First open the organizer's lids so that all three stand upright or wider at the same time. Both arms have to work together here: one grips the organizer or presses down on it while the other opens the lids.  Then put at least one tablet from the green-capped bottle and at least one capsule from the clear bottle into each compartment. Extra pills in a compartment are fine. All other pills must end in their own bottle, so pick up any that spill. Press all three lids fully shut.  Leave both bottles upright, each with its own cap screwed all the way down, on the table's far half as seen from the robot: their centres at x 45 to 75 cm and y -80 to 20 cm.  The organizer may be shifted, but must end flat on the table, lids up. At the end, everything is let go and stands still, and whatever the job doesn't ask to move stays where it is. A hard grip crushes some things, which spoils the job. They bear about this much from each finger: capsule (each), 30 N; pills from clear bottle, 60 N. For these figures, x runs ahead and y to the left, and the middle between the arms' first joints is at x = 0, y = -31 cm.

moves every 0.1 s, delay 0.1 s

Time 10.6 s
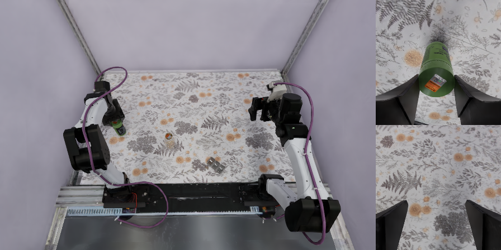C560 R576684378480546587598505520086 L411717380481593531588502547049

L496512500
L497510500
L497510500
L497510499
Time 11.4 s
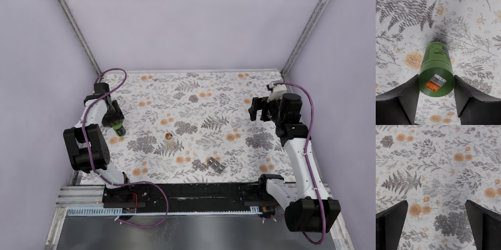C560 R576684378480546587598505520086 L410719380481593532588502547049

L500505501
L500505500
L500505499
L500503499
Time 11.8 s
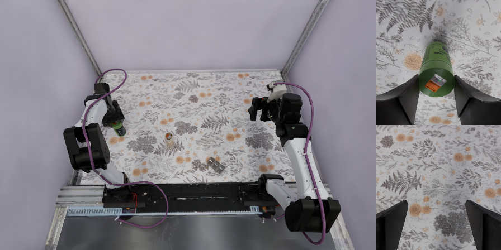C560 R576684378480546587598505520086 L410720381482593532588501547049

L500502498
L500502499
L500502499
L500502499
L500502499
L500502499
L500502499
L500502499
L500502499
R491509491498495498500 L500502498499500500518
R481517483495491497500 L500502499499500500518
R474526475493487495500 L500502499499500500517
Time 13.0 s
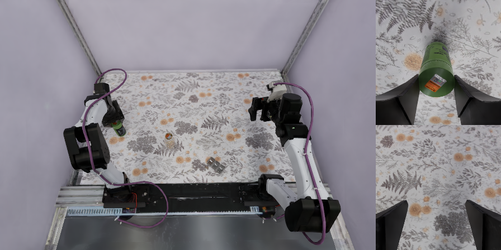C560 R576684378479546586598505521086 L410720381482593531588502547056

R478521478494488496500
R480523477494488495491 L500493499502500501513
R479524476494488494491 L500492499502500501513
R472529471493485493494 L500492499502500501509
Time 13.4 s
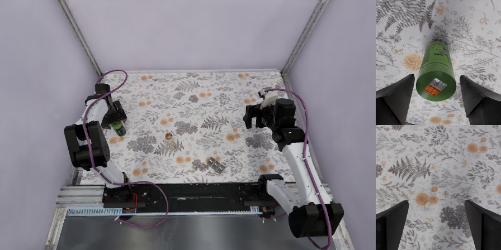C560 R569690372472552581595504531081 L410722381482594529588502547073

R471530468492484493495 L500487499
R474530469492485492495 L500482499
R476530470492485492500 L500478499
R475531469492485492495 L500469500
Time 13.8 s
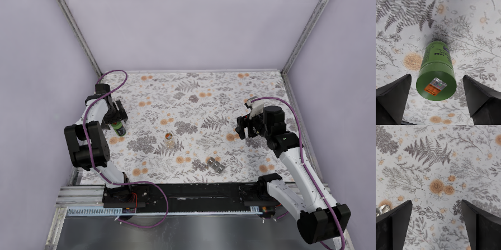C560 R559698363461559571588503547074 L410722380482594529588502547078

R476532469492486492495 L499460503503500501500
R476531470492486493500 L499456503504500501500
R477530471492487493495 L500464500503500501500
R477530471492487493495 L501475496
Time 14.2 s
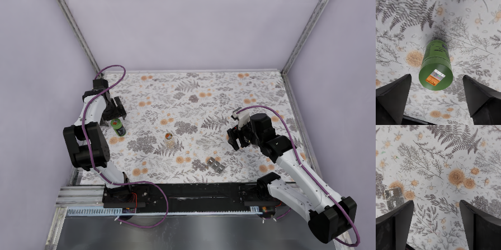C560 R550706353453567558579501562068 L410715382482594530588502547078

R477531471492488493500 L501483495
R477533472492490494500 L501486497
R477532473493492495500 L500485499
R478529477495494496500 L500485501503500501500
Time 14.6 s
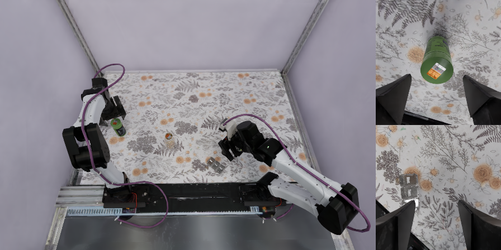C560 R542715343450574544568502573065 L410714380482594528588503547078

R483520486498497498500 L500486501504500501500
R486517492 L500489501503500501500
R488515495502503501500 L500495501
R488516494502503501500
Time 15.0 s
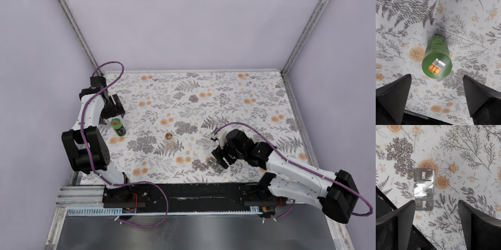C560 R537723337450578538563503578065 L410710380482593531588502547078

R490514495501503501500 L500503500
R491510499502503502500 L500503500
R493508500502503502500 L500503500
R493507499502502502500 L500503500
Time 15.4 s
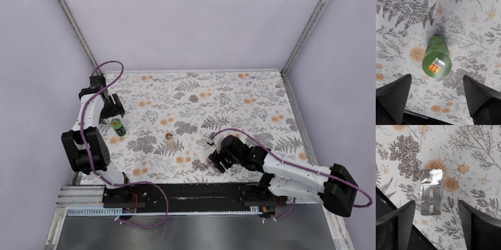C560 R534727335451578538563503577065 L410709380482593532588501547078

R494507498 L500503500
R494508498 L500503500
R495508498 L500503500
R497506499 L500503500
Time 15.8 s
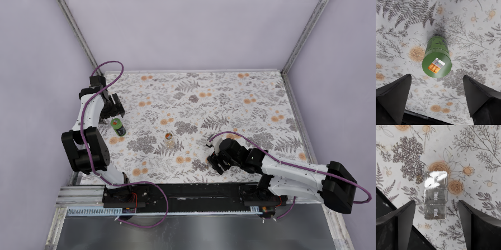C560 R532729333450578538563503577065 L410709380482593532588501547078

R498504501 L500503500
R499502502 L500503500
R499502501
R500502501
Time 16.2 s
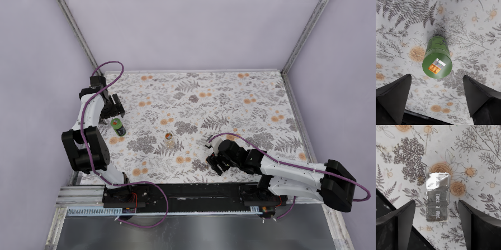C560 R532730333450577539564503577065 L410710380481593531588502547078

R501503500
R501502500
hold
hold
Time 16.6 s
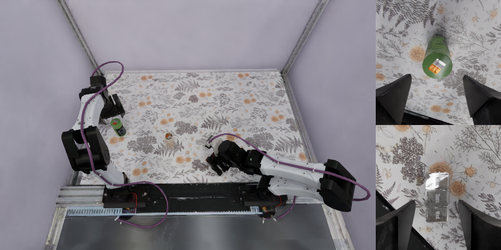C560 R532730333450577540564502576065 L410710380481593531588502547078

hold
hold
hold
R500506501
R501511502500501499500
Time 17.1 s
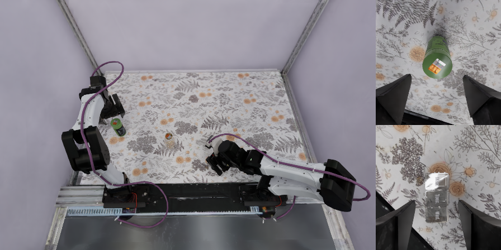C560 R532730334450577540565502576065 L410710380481593531588502547078

R502515503
R501512503
R499508504501501501491
R498506504501501502491
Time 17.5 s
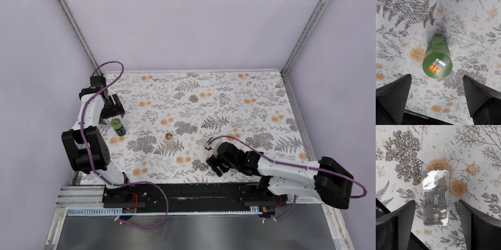C560 R533735333452578539565502576063 L410710380481593531588502547078

R499507504501501501493
R499505503
R499504503
R499504503
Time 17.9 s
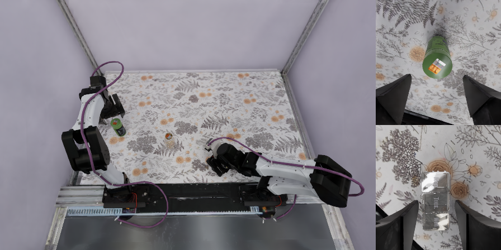C560 R532737333452578540565501576055 L410710380481593531588502547078

R500504503
R501503502
R500500502
R500499502
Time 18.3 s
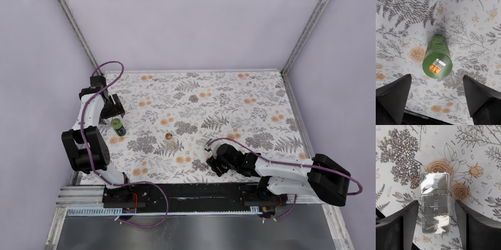C560 R532738334452578540565501576055 L410710380481593531588502547078

R501500502
R501500502
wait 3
R501500500500500500467 L507496503504506497500
R501500500500500500467 L515492507508513495500
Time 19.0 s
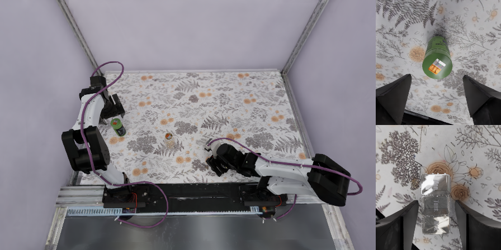C560 R532738334451578540565501576050 L410710380481593531588502547078

R501497500500500500477 L523490510512519493500
R501494500500500500485 L528485514515523491500
R499490502500499500485 L530482517518524491500
R498487504500497500484 L532482519519526490500
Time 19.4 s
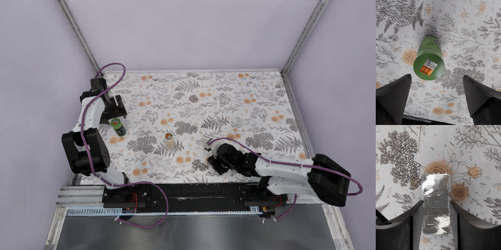C560 R532738334451578540565501576039 L413711382490592538593495535078

R494485512500494500490 L533486519519527490500
R488481519500491501490 L533488518519527490500
R481479529500487502490 L534488519519527490500
R475480534500484502490 L534488519520527490500
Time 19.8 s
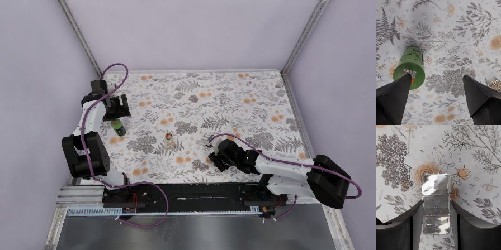C560 R534737338453578541566500575039 L421711385507587549598484514078

R472482538501481502490 L535487520521527490500
R470482540502479504490 L535488520521528490500
R468481542503478505490 L535490518520528489500
R468481543503478506490 L535492516520528489500
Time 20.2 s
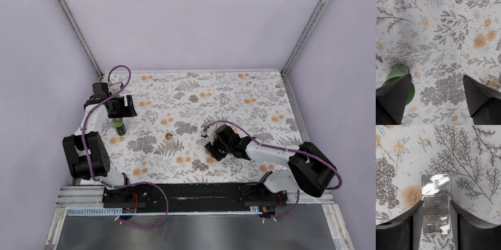C560 R530736350452581534559501581039 L428712390525578558597476491078

R467482543503478506490 L535494516519528489495
R468484543503478505490 L535497516519528489495
R470486541502479505490 L535497516519528489495
R472487539501479504490 L535497515520529488500
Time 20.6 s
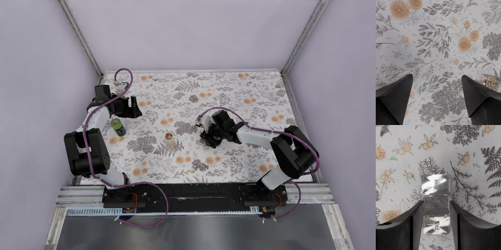C560 R523734365446579528547501588039 L435714394544567560590471467073

R474489538500479504490 L535496515520529488500
R474490537500479503490 L535496514520529488500
R475492535499479503490 L535496512520529488500
R476493533499480503490 L534495511520529488500
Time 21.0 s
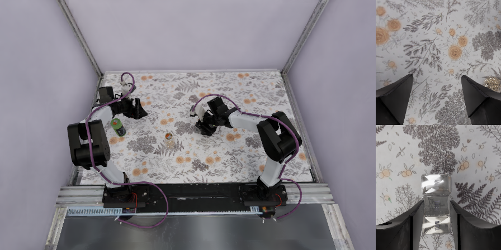C560 R517733380442579521534500594039 L442717398562555556578470445072

R477493533498480503490 L534495510521529488500
R477494532498480503490 L533493511521528488500
R477494532497480503490 L532490513522528487500
R478496530497480503490 L531486515523528487500
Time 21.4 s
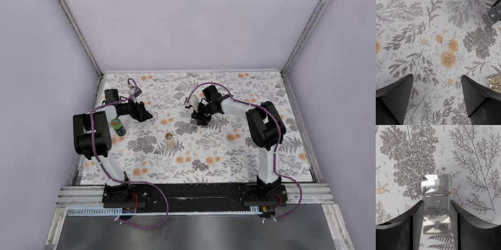C560 R512734394440578514521498598039 L450723400577544546561471426072

R480498526496481503490 L530486515523528487500
R482499523496482503490 L530487512523529487500
R484499516495485503490 L531489509522529486500
R485498511495488503490 L530491505519528486500
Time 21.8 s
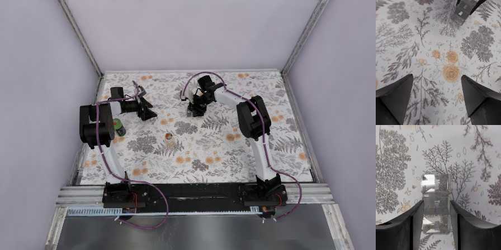C560 R506735408438578507508497600039 L457725406589531533540482410072

R488498505495491503490 L530494500516528485500
R489497503495493503490 L530494498515527485500
R490496500495495503490 L535498497510521485500
R491496499496496504490 L540502494505515486500
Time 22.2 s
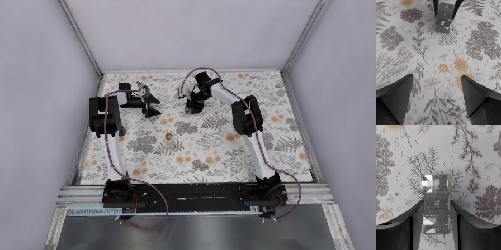C560 R504738413439579503503498600039 L464728412596522514515498401072

R493496496496496504490 L539500493502510488500
R493497495496496504490 L536498501502507489500
R493497496496496504490 L530498505500504490500
R493498495496496503490 L526500506498502491500
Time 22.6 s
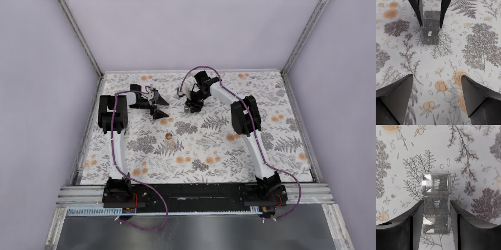C560 R503738414438579502502499600039 L475733411598518505505502400072

R494498495497496503490 L522500506498502492500
R495498494497496503490 L518497505499502493500
R495499494497496503490 L517495504499503494500
R495499494497497503490 L514495500498503495500
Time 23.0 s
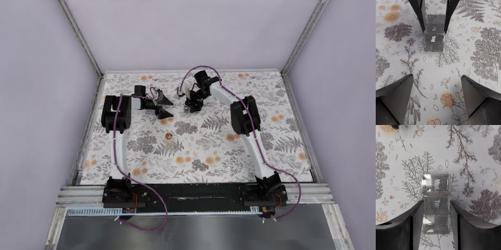C560 R503738415438579502502499600039 L480736413599515506506502400072

R495499494496497503490 L513497498497503495500
R495500494496497503490 L512500496497503496500
R495500494497497503490 L511502495497503497500
R495500494497497502490 L511502496497503497500
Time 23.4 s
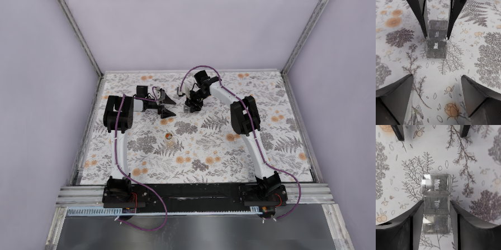C560 R503738415437578501501499600039 L484736414599513506506503400072

R496500494497497501490 L509500496497502497500
R497500495498498501490 L506500496497502498500
R498500496 L504499495497502498500
R499500497 L502498496497502498500
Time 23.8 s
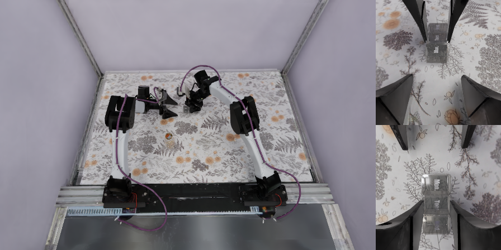C560 R502738414437577499500501600039 L485737414599512506506503400072

R499500498 L502498496497502498500
L502499496497502498500
L502500495497502499500
L502500495498502499500
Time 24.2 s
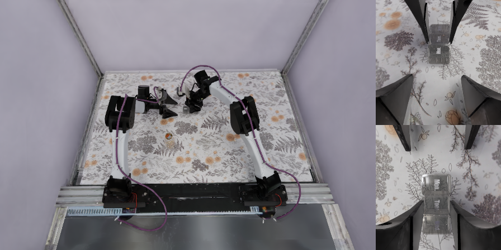C560 R502738414436577498499502600039 L486736415599512506506502400072

L502499495498502499500
L501499496498502499500
L501499496
L500499497
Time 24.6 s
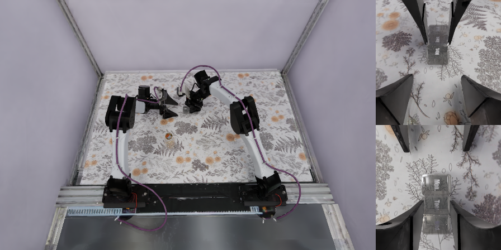C560 R502738414436577498499502600039 L486736414599511505505501400072

hold
hold
hold
hold
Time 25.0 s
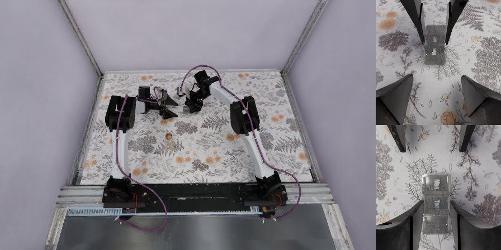C560 R502738414436577498499502600039 L486736413599511504504499400072

L500499502
L500499502
L500499502
L500499502
L500499502
R501500500500500500514 L500499502
R501500500500500500514 L500499502
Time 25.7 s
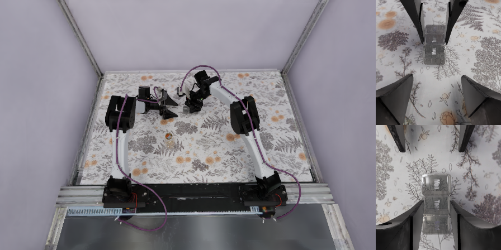C560 R502738414436577498499502600039 L486737413599511504504498400072

R501500500500500500513 L500499502
R499496502 L500499502
R498495503 L500499502
R498495503 L500499502
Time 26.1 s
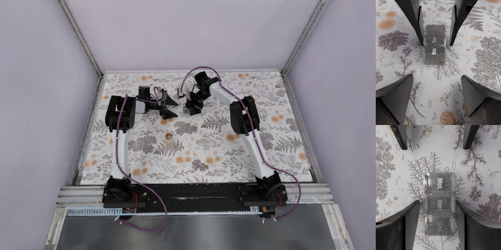C560 R502739413437577497499503600052 L486736413599511504504499400072

R498495503 L500499502
R499493503501500500510
R499491503501500500510
R499483503501500501507
R499476503
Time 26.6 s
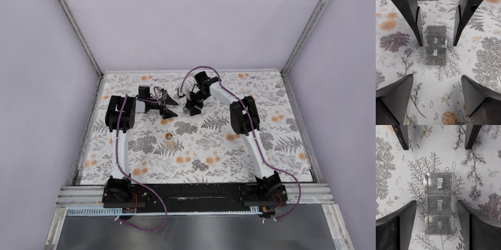C560 R502739413437577497499503600062 L486736413599511504504499400072

R499465502
R499457501
R505465500501500508500
R512477498500500515500
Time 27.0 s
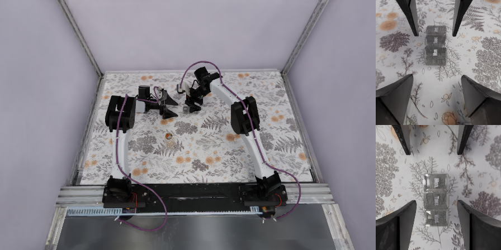C560 R502731414436577498499501600062 L486736413599511504504499400072

R518487496499499522500
R519484503502500527500
R514479509505499531500
R509475508507498533500
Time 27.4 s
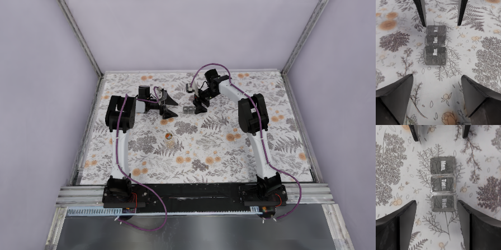C560 R510733412426567496502508600062 L486736413599511504504499400072

R505473507508496534500
R506473505507496534500
R508474504507496534500
R510474503506497533500
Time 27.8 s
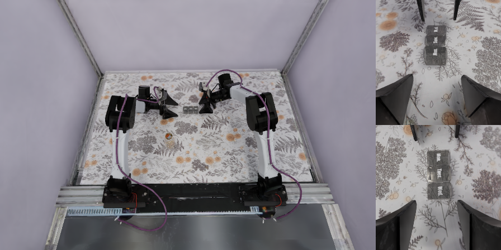C560 R515733413410544498502507600062 L486736413599511504504499400072

R511476502506497533500
R509475502507496531500
R505475503508496524500
R498480502507495516500
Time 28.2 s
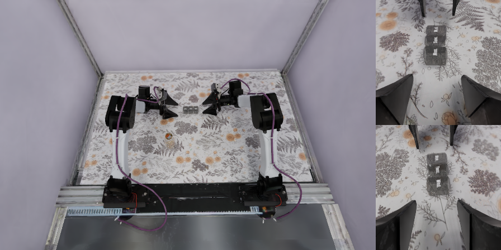C560 R520731414402518501503507600062 L486736413599511504504499400072

R493491499505495510500
R491503496501496505500
R491512494498497502500
R490515493497498501500
